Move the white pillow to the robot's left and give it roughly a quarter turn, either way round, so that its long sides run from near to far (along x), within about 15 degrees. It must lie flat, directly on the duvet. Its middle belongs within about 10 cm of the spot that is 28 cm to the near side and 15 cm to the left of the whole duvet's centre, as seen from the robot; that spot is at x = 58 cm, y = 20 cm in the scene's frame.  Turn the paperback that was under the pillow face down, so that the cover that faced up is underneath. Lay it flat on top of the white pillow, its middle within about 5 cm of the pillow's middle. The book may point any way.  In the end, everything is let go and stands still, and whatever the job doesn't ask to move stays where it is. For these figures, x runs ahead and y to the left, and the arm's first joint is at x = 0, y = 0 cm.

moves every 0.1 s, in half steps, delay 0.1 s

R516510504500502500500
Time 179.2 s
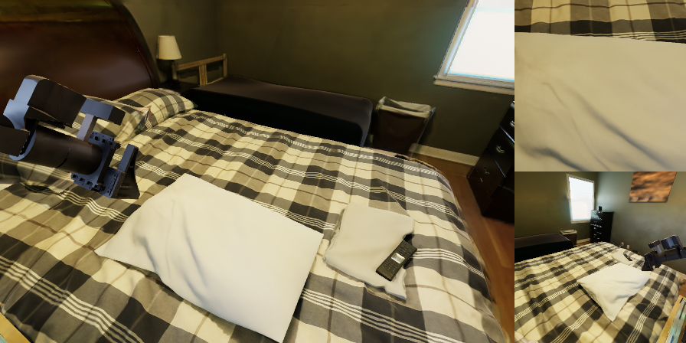C532 R437584359535566566588499453073

R530520510500504500500
R563546519500510500489
R589580525495512502489
R602612526489514506490
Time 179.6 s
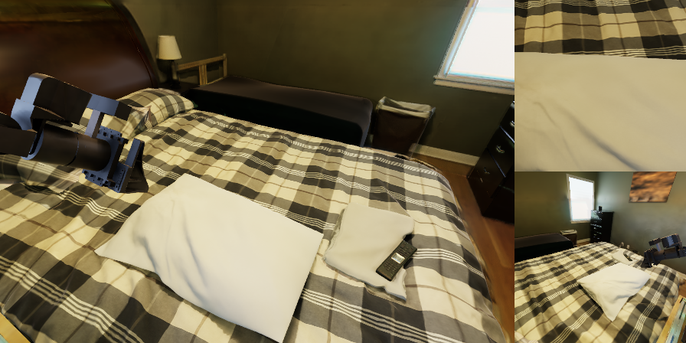C532 R447582363543558569585499448059

R599634521485512511494
R596636519485512511488
R596632519487512510494
R596630519489512511487
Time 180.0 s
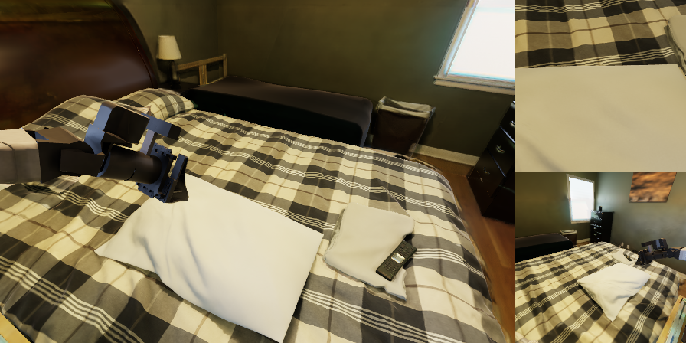C532 R466596369549559565580498441041

R598626520492512510494
R602614526493514508487
R606596532496514505495
R610590533499516504487
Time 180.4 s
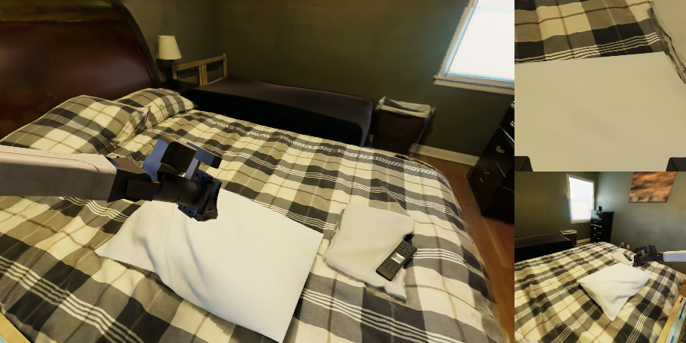C532 R481612373552561560576499435026

R611592530499516504494
R608600526498518506489
R607606524498518506500
R593606520498518506490
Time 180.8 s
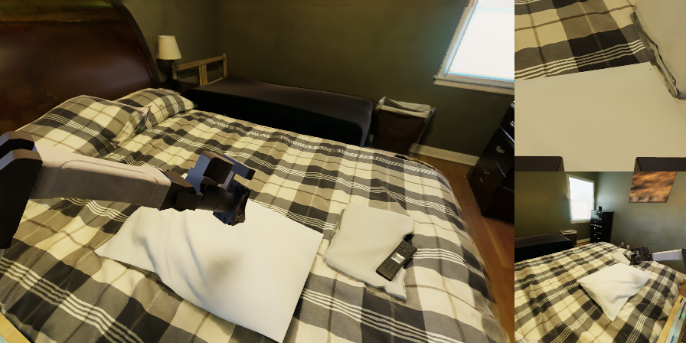C532 R502624381557559557571499430004

R582604516498518506500
R559602509498514506500
R543602505498512506500
R521604496494508510500
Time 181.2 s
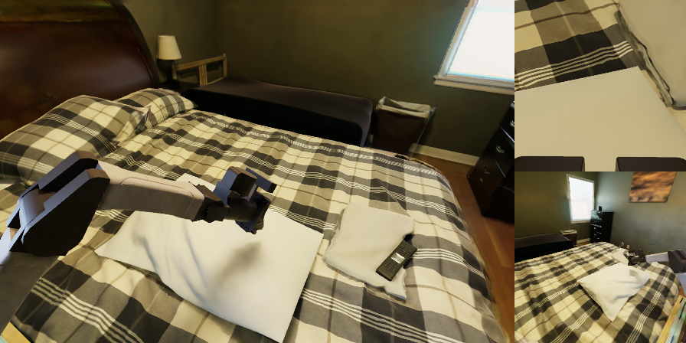C532 R513634385560558555568499427000

R507606488491508511500
R495604481490506515500
R488602476487506516500
R488588476490506515500
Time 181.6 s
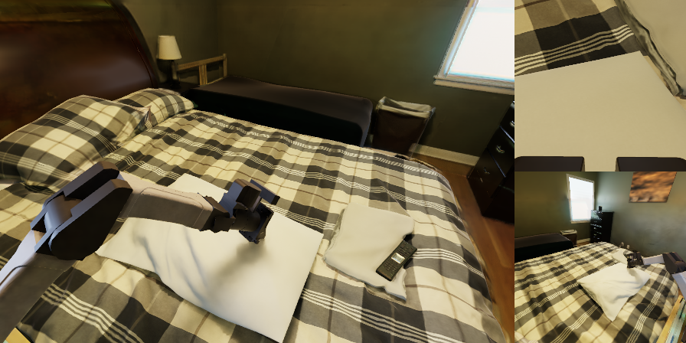C532 R514644385559561553567499426000

R486580475490506515500
R486582475490506515500
R486580475490506515500
R486580475490506513500
R486580475490506513500
R486580475490506515500
R486580475490506515500
R486576475488506513500
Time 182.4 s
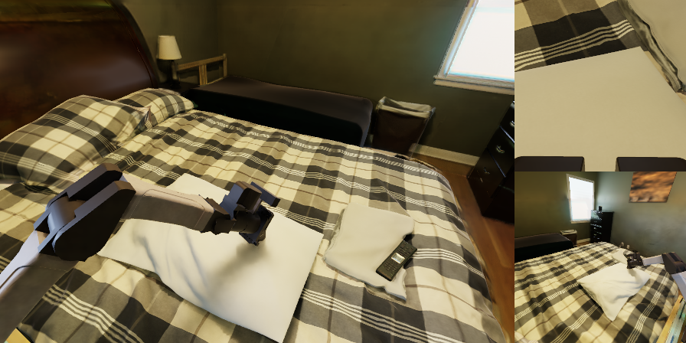C532 R514645385559562553567500426000

R484576474488504513500
R484576474488504513500
R477588471485504516500
R468596466484504519500
R444606447476504527500
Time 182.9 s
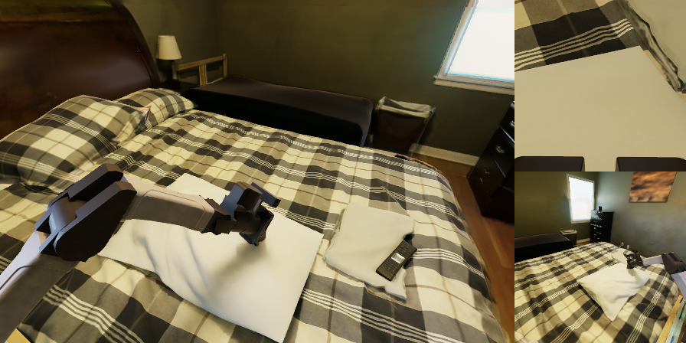C532 R514646385559562552567500425000

R420614427469502535500
R393610401464504542500
R366608377456504549500
R352604369458502550500
R349600372462500545500
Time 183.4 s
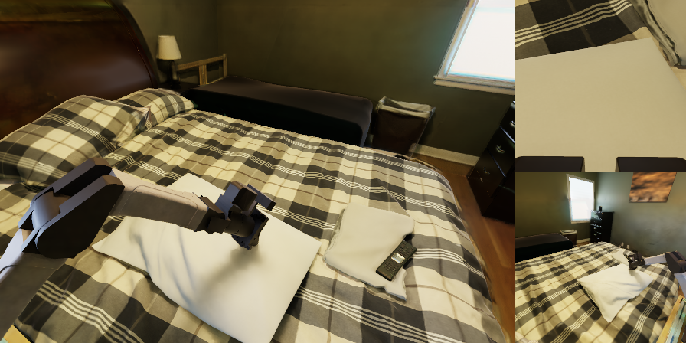C532 R506646377553571547566500425000

R340594378469498539500
R335590384473496534500
R330582397479492530500
R325578406481490531500
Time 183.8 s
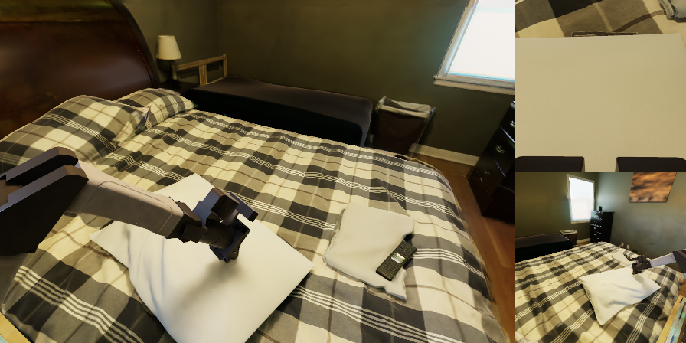C532 R493646366550574544566500425000

R316572422482484529500
R310568437484478528500
R305564454486472529500
R302562468488466530500
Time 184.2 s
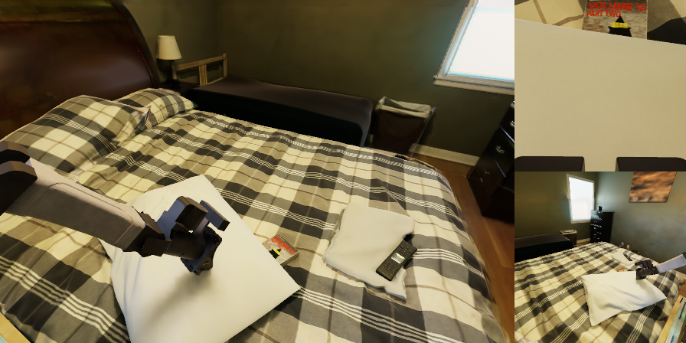C532 R476646358549575545569499427000

R301558485489460528500
R301554496491456529500
R304550510491452529500
R305548519493448529500
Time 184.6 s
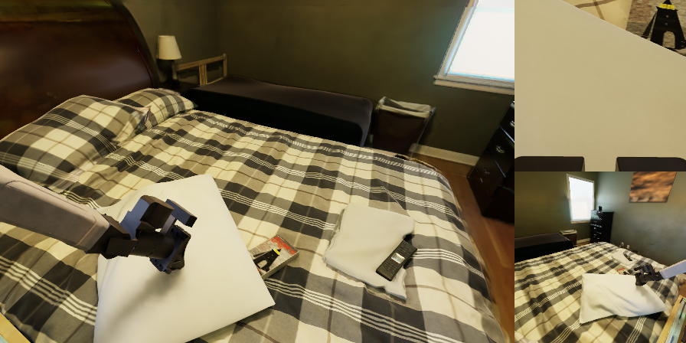C532 R458646359543575550578497437000

R310546527493446527500
R311544532493444527500
R315544536491444529500
R319546537491446529500
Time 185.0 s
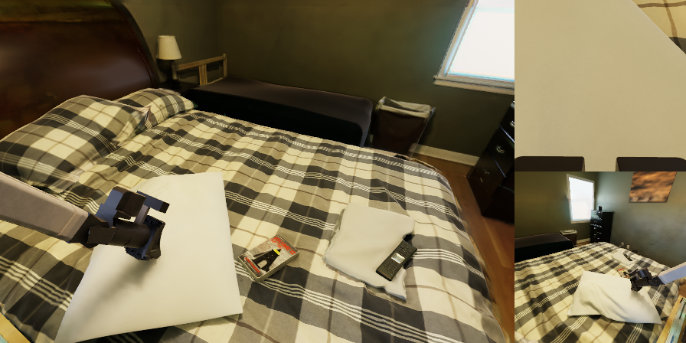C532 R439646368533575557589495454000

R328544543491448527500
R332546547490448526500
R334546548488450525500
R337548547486452524500
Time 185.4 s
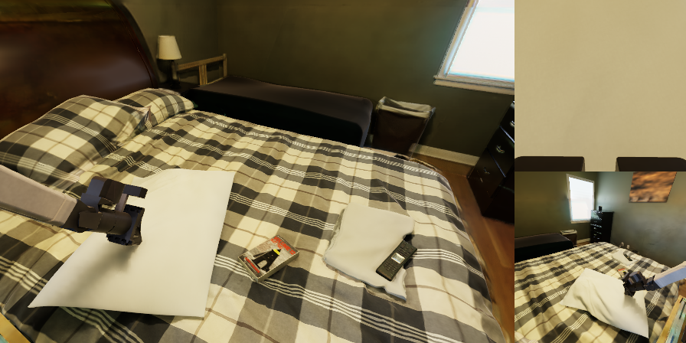C532 R423646380522575562596495473000

R338550545486454524500
R341550542484456524500
R342552538485456522500
R345552537484458519500
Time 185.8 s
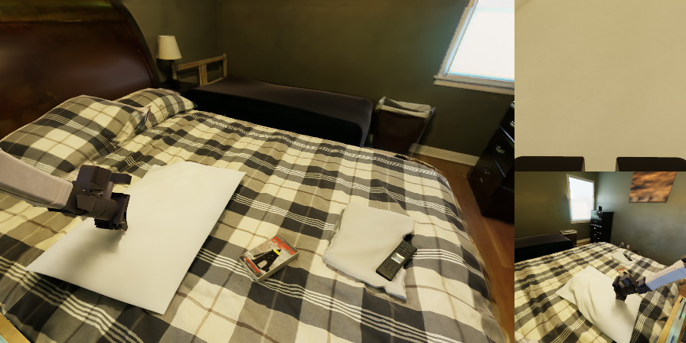C532 R404647395509576564600496491000

R347552533484460519500
R353550529484462517500
R374548512484468517500
R394550496484472517500
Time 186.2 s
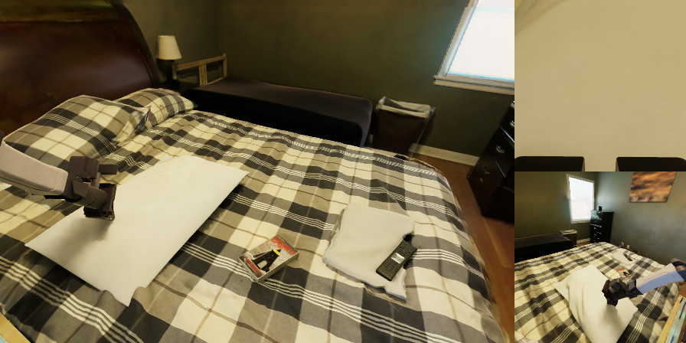C532 R391648405501576564600497503000

R418550478483478517500
R433550469483482515500
R436550466483482515500
R437550464483482515500
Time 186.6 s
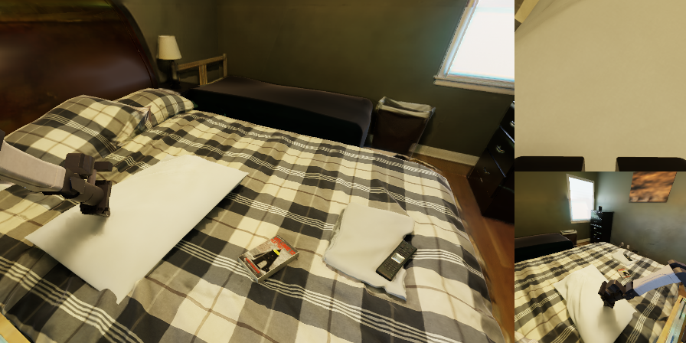C532 R387649408498576564600497506000

R439548465483482515500
R439548465483482515500
R439548465483482515500
R439548465483484515500
R451534472487486512500
R463520479490490509500
R495488485495500502500
R525456491500508496500
R564438491503520488514
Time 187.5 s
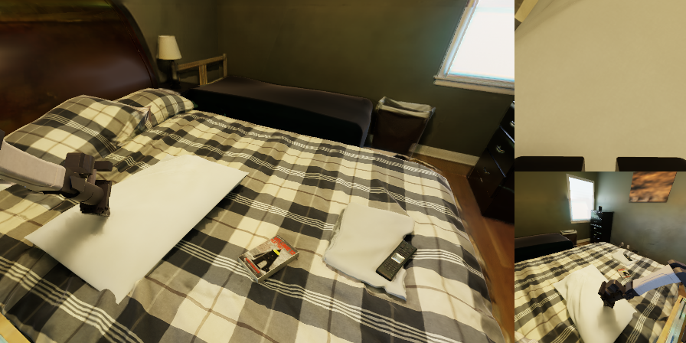C532 R387648407498577564600497506000

R594422491507528481508
R632426493512536477516
R649436489512538475506
R653446484513536473520
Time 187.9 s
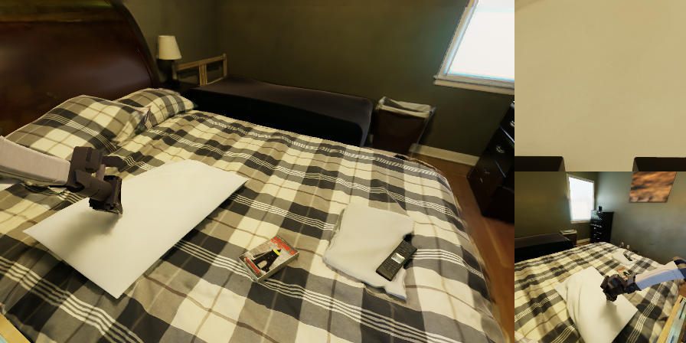C532 R404642406516576563599489489021

R653450479514534471510
R650454476512532470519
R649456472509532471511
R649458472507534471519
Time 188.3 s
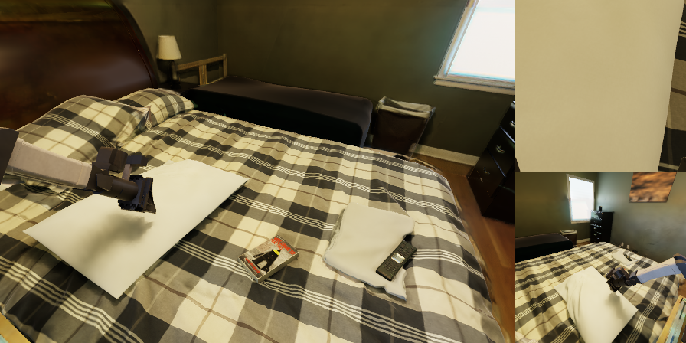C532 R426640405535571562593479472041

R647462471507534471510
R646468475506532470518
R645478476503532471510
R644500480502530475514
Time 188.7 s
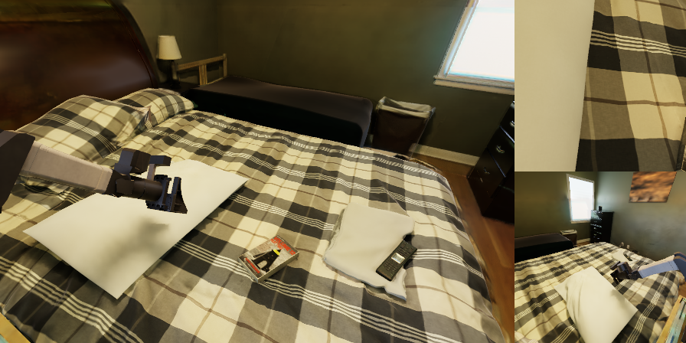C532 R451635401555561556582469453065

R640510483501528477506
R634528483502524479505
R627542484502522479500
R621556484500520483500
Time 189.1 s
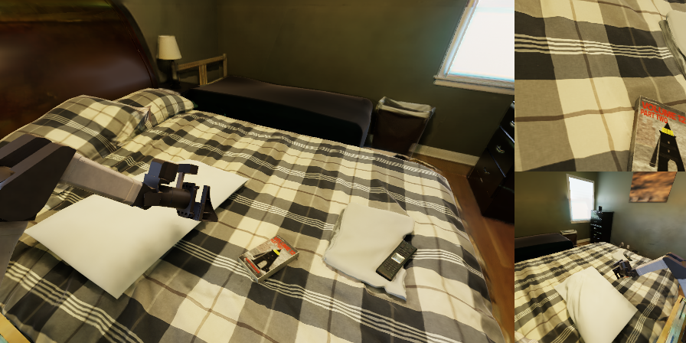C532 R475640398570553547569462439075

R616566484498518484500
R600568488499514487500
R583566492499512487500
R555566498499506491500
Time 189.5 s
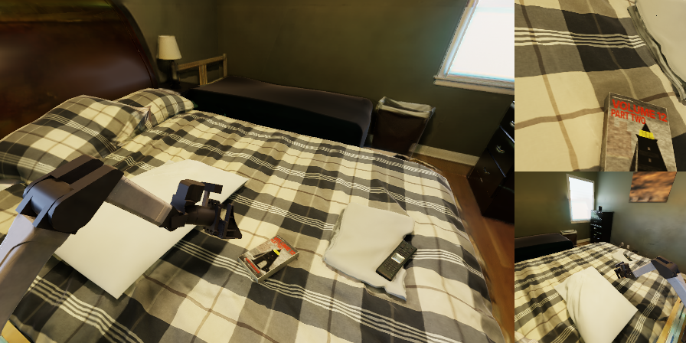C532 R495656395579547539559458431075

R533566503499502493500
R518548503
R511530504
R509504506
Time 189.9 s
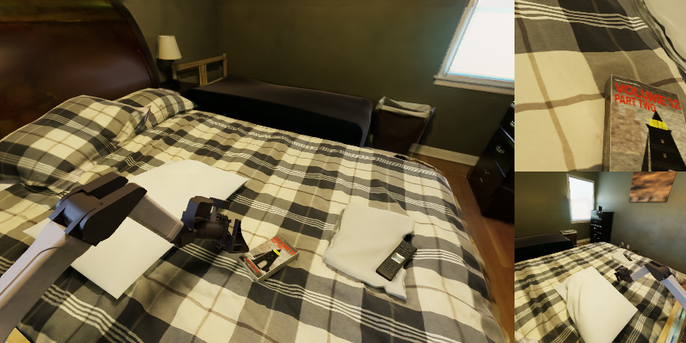C532 R498667394580547537557456431075

R511488509502500494500
R510488506
R509490506
R507492503
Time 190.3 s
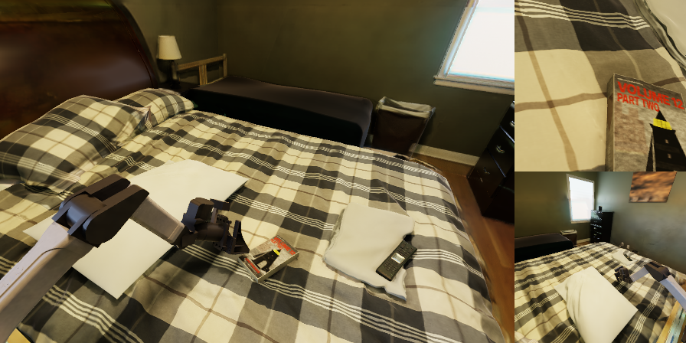C532 R498668395581546537557456430075

R506492502
R506494502
R504494501
R504496501
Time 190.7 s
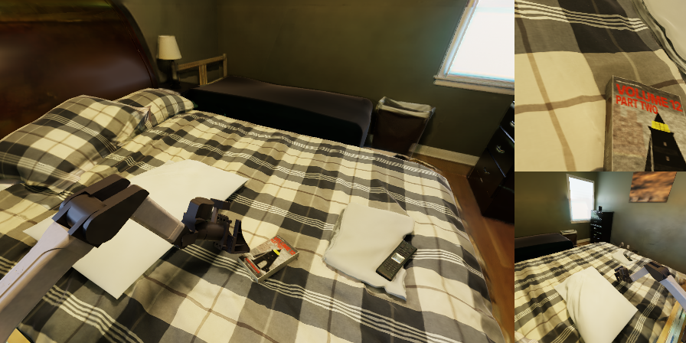C532 R499667395581545537557456431075

hold
hold
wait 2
R504500495502500501500
R510500491504502501500
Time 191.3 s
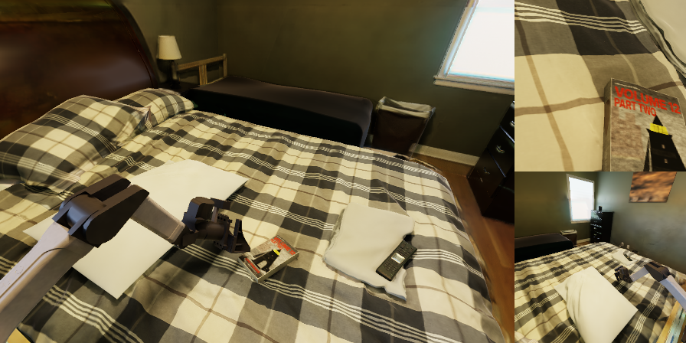C532 R499667395581545537556455431075

R523504481507504505500
R531508471510506508500
R533508470513506512500
R533508472514504512500
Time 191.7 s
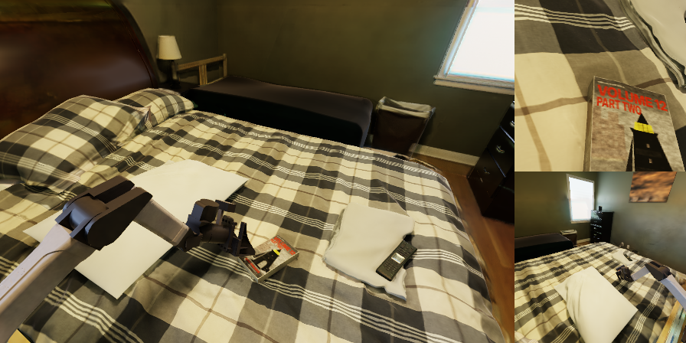C532 R504667391582544535554457428075

R518508481514500512500
R509506489514496512500
R496504499513496510500
R493504497510496508500
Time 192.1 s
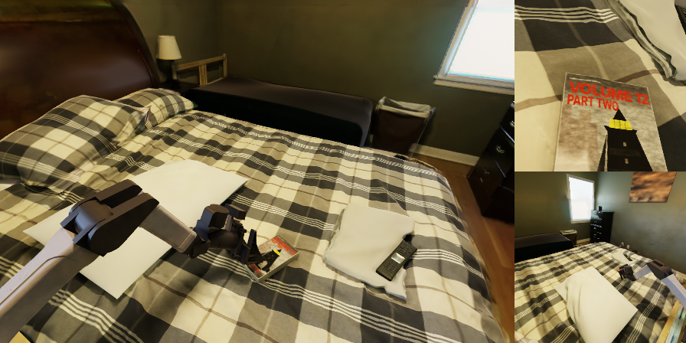C532 R510667387582545535553463424075

R489506496505498509500
R487506495503498508500
R487506495501498507500
R487506495501498507500
